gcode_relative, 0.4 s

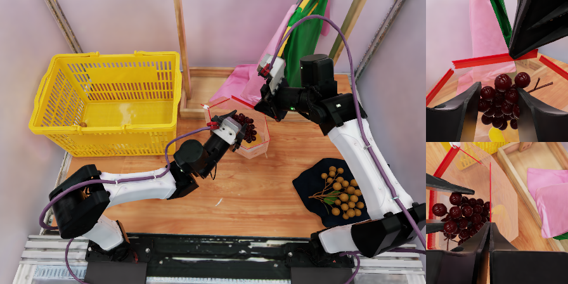R 323 -99 331, 46 75 -48, 87 -49 6, 1. L 305 -54 299, 78 -59 22, -56 -81 -19, 42. Camera -167 0 971, 51 3 -86, 3 -100 -1

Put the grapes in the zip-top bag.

T1 G91 G1 X0.0 Y0.0 Z0.0 A0.0 B0.0 C0.0 S0.0
T2 G91 G1 X3.0 Y-3.8 Z-9.6 A0.6 B0.8 C0.0 S38.3
